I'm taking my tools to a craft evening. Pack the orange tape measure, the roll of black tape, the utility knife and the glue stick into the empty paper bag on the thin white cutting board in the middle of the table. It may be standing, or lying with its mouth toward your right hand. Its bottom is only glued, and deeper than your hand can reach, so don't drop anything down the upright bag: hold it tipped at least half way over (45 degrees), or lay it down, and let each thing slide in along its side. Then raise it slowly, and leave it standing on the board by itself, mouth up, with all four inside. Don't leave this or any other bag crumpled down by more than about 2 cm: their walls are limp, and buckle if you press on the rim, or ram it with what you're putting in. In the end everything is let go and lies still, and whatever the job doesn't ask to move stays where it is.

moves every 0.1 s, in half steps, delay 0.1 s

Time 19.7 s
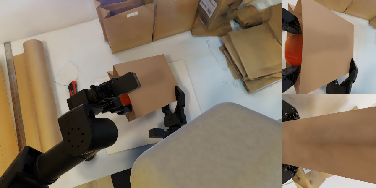C575 R532707312492508599554416511069e595654206 L486679295534589530541514410070e425641217

L501502502500500500512e511510497
L502504500500500500510
L502502500500500500505
hold
hold
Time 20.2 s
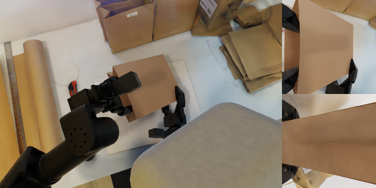C575 R532707312492508599554416511069e595654206 L487679295534589530541515410081e426642216

hold
hold
L498498500
L497496497
L491492494
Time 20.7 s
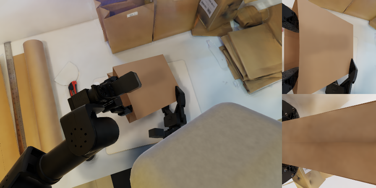C575 R532707312492508599554416511069e595654206 L487679295534589530541515410081e426642216

L485488492
L483484492
L484484490
L483484492
L482482491
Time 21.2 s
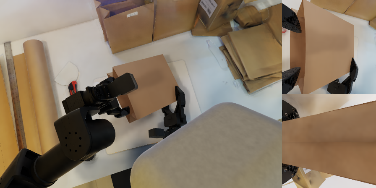C575 R532707312492508599554416511069e595654206 L484676293534589530541515410081e424640215

L482482491
L483482492
L485482492
L485482492
L485482492
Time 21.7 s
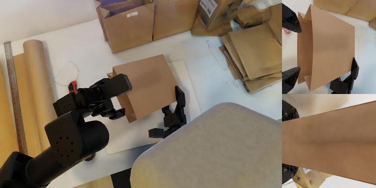C575 R532707312492508599554416511069e595654206 L480672291534589530541515410081e420638214

L485482492
L489486495
L490490498
L494494499
L498496500
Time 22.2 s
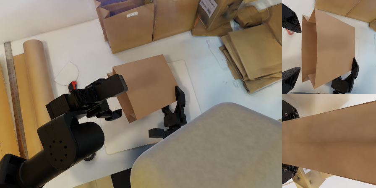C575 R532707312492508599554416511069e595654206 L478670290534589530541515410081e418636213

hold
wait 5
L499502498e499500496
L497510497498502500500e502504490
L492520498496504499500e504510483
L484532498494502499500e506514475
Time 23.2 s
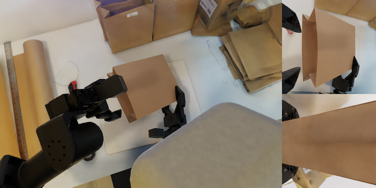C575 R532707312492508599554416511069e595654206 L478670289534589529540514409081e418637211

L480542497494502499500e509516465
L477550492492504498500e511520457
L475558485491506496500e513520450
L472566479491506494500e514520442
L468572471492504492500e514518434
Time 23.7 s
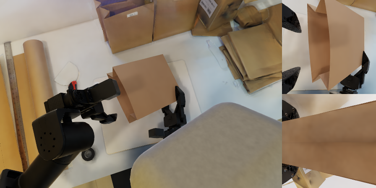C575 R532707312492508599554416511069e595654206 L473682287538590521534507406081e420641201

L466574463490504489500e515514430
L462576455491502487500e516510428
L459574449493500486500e517504424
L457570440495498486500e518500420
L454564435498496485500e518494420
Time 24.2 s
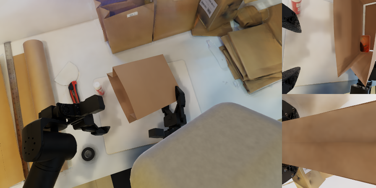C575 R532707312492508599554416511069e595654206 L466700276548587513529498404081e424643184

L452558428498496485500e517488422
L447552425500494485500e514482425
L447542425503492486500e514478427
L443532424502490490500e515474432
L444524426504488493500e514472437
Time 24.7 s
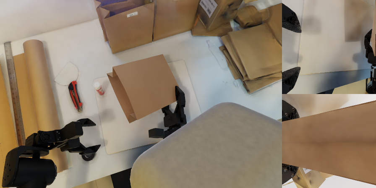C575 R532707312492508599554416511069e595654206 L454712257560579516531496405081e428638164

L447516433506488493500e512470443
L450510436505490495500e510472453
L453504447505492497500e508474461
L461500457505492497500e506478468
L469500468504492499500e506482477
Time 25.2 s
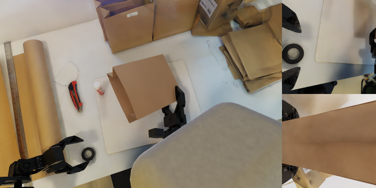C575 R532707312492508599554416511069e595654206 L444714244562575524537499407081e430632153

L481500479e504490484
L492500492e501496494
hold
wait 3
R500500500496498499490 L500504500
R500500500495498497490 L502506500
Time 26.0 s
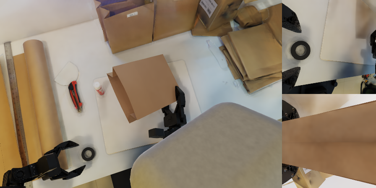C575 R531707312492509599554417512069e596654206 L441714241561574527539500408081e430630151

R500502498491494494490 L506512501
R499504496485490492490e545494519 L510518502
R500500498483488492490e553494526 L512522503
R494494500483486492490 L514524503
R496494501483488492490 L514524503
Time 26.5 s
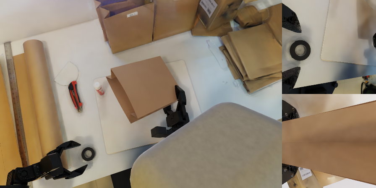C575 R532708312486520597547415524069e603653208 L442717241561574527540500408081e431632152

R500496498484488490490 L514524503
R500498498484488490490 L511522505
R500498498485488492490 L511520505
R498498500489492495490 L510516502
R500496500493494496490 L508512502
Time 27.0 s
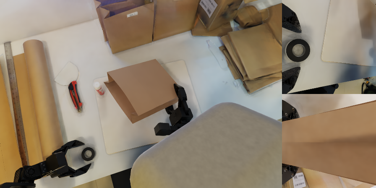C575 R531707311479534592537416540069e609651211 L445722242561574527540500408081e432634153

L504506501500500500460
L503502503500500500460
L502502500500502500460
L502502500500502500460
L502502500500500500460
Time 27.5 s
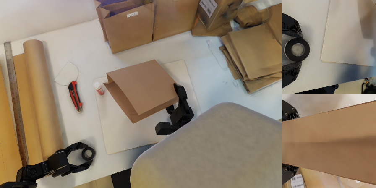C575 R531707311477536590536417542069e611650212 L445723242562574527539500408057e432635154

L500502498500500500460
L500500498500500500460
L500498500
L500494500
L500486500
L500480500
L500482500
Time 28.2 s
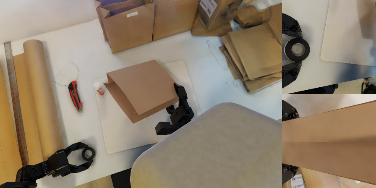C575 R531707311477537590536417543069e611650212 L446722242561574527539500408057e432634153

L498484500
L498484501
L498482501
L498486501
L498488500
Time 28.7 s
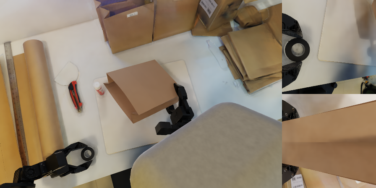C575 R531707311477537590536417543069e611650212 L446719242561574527539500408057e432633152

L498486500
L498486501
L498488501
L500488502
L500490500
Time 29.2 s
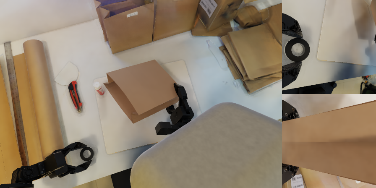C575 R531707311477537590536417543069e611650212 L446716242561574527539500408057e432632151

L498490500
L498490500
L498488501
L498488501
L498488501
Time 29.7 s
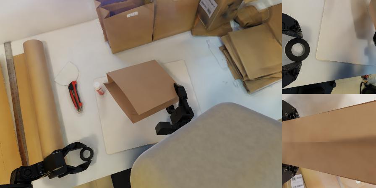C575 R531707311477537590536417543069e611650212 L446715242561574527539500408057e432631150

L500490500
L500490500
L498490500
L498492501
L498494501
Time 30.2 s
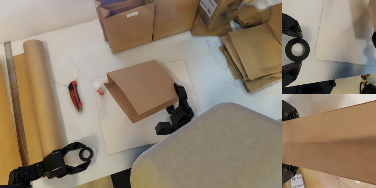C575 R531707311477537590536417543069e611650212 L446713242561574527539500408057e432631150

L500496502
L500496502
L500496500
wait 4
L500496508e497502503
L504488532503498497490e492508515
L513476565505494495490e487514528
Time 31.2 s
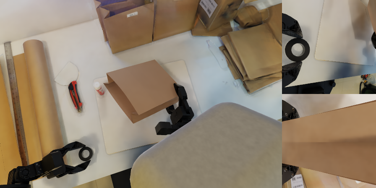C575 R531707311477537590536417543069e611650212 L445712243562574527540500408057e431631151

L520464594508492492490e479520542
L529448616511492490490e474522555
L534438628509492490490e469522568
L541424632507494487490e464520578
L545416627505496489490e460514585
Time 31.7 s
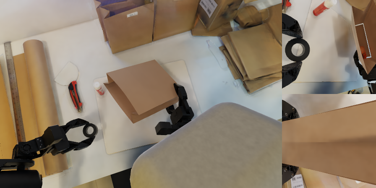C575 R531707311477537590536417543069e611650212 L452698272566566537548501412057e424635165

L547412617502496490490e459504591
L551412601500498494490e456494592
L550418580494500499490e456484592
L545424561489502501490e457474590
L535434540486502507490e458464584
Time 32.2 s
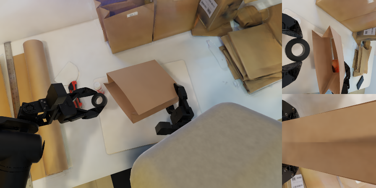C575 R531707311477537590536417543069e611650212 L463680293569563536551494414057e415634184

L524444520484500513490e461456575
L514454503484500515490e465452566
L502466490483500518490e469448556
L490474483483498520490e473448549
L481478477484498521490e478450540
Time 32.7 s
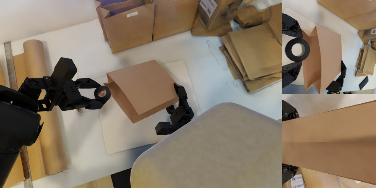C575 R531707311477537590536417543069e611650212 L467669294561575525553485417057e406624201

L475484475487498519490e481456528
L477490476487496517490e486464521
L480494481490496514490e490472516
L488494491496500509490e494484509
L492498498e498494501
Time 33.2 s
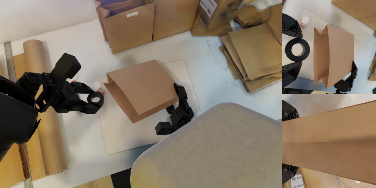C575 R531707311477537590536417543069e611650212 L462666288549585517557483420057e403615208

hold
hold
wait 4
L504502501
L506504501
L511506505
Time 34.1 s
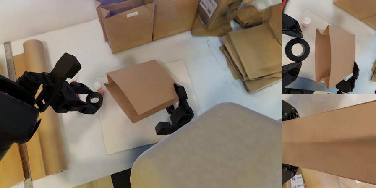C575 R531707311477537590536417543069e611650212 L461666288548586517557484420057e402614208

L517510508
L520512509502498499490
L520514509
L521514505e503498513
L521512507e502494517
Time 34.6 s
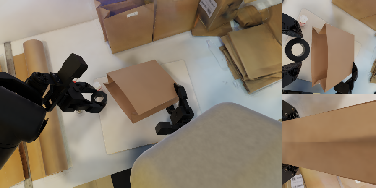C575 R531707311477537590536417543069e611650212 L466669289548586518558484420057e404617210

L514512510
L518512511
L520512509
L518512509500498500490
L518514509
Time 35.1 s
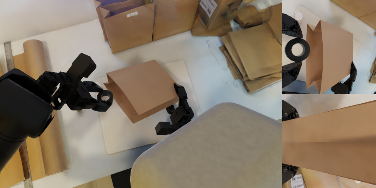C575 R531707311477537590536417543069e611650212 L470672291548586518558485420057e406618214

L521514507e504498516
L520514509e502494517
L516512510
L518512511
L521514507
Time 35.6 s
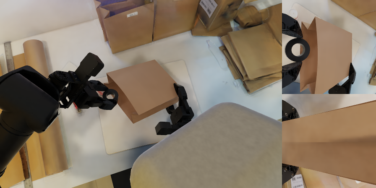C575 R531707311477537590536417543069e611650212 L474675293548586519559485421057e407619217

L518514511
L518516511e502494515
L518516509e502492517
L514514510
L516514510
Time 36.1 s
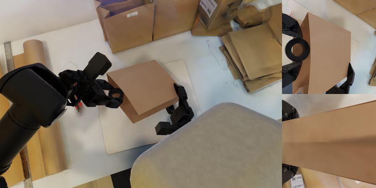C575 R531707311477537590536417543069e611650212 L478678296548586519559485421057e409620221

L520514511
L518512511
L518512509e502490515
L513510507e497484514
L502508507
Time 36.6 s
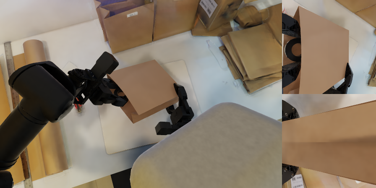C575 R531707311477537590536417543069e611650212 L483681298548586518559484420057e411621224

L501504504500498502514
L502502500500498500512
L504498501500500498510
hold
hold
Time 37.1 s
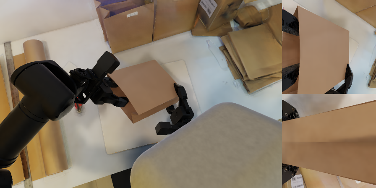C575 R531707311477537590536417543069e611650212 L483682298548586519559484421067e411620225

hold
hold
L498498500
L496496499
L491492494e484476496
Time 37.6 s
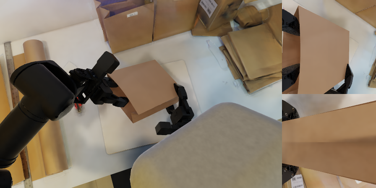C575 R531707311477537590535417543069e611650212 L483682298548586519559484421067e410620224

L487486493e481470493
L479488495
L483486492
L484486488
L484484490
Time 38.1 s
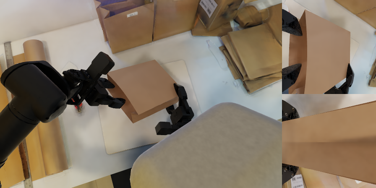C575 R531707311477537590536417543069e611650212 L479679296548586519559484421067e407615222

L483482492e482470489
L485482492e482468489
L479484493501500502487
L484484490500500502487
L488482491500500500490
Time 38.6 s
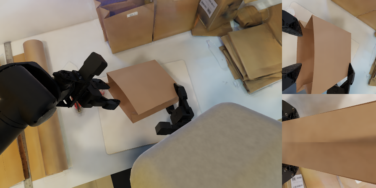C575 R531707311477537590536417543069e611650212 L475675294547586519559485421062e404610219

L487482495
L490486498
L494488499
L499492498e494484499
L500496498e496484501
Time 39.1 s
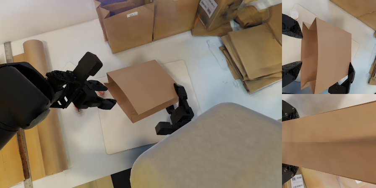C575 R531707311477537590536417543069e611650212 L473672293548586519559485421055e402607217

hold
hold
hold
hold
L494506507500498498500e499502496
L483518527505492495500e498510485
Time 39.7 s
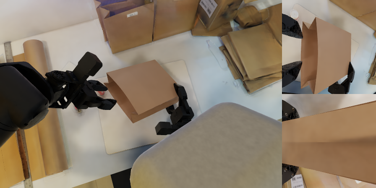C575 R531707311477537590536417543069e611650212 L473672293548586519559485421055e402606216

L462540544510486492500e498518468
L440558549513482491500e495524453
L416574541514482493500e495524445
L402584521515488500500e497520439
L397588499513492505500e496514441
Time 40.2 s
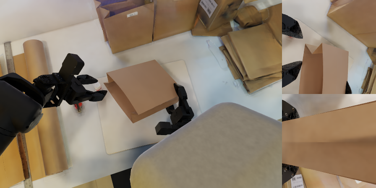C575 R531707311477537590536417543069e611650212 L457685306549579538568493427055e401610207

L410582480509496506500e498508450
L427568470504500507500e498504460
L455544474e500502475
L483518487e500500490
L497502497
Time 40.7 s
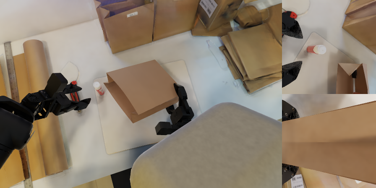C575 R531707311477537590536417543069e611650212 L442699302545579542569500427055e400612198

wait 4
L503502503
L505504505
L510508509
L514512512
L515516514
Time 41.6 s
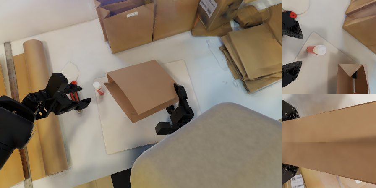C575 R531707311477537590536417543069e611650212 L443700302545579542569500427055e401613199

L515516514
L515516514
L515516514
L515516514
L515516514
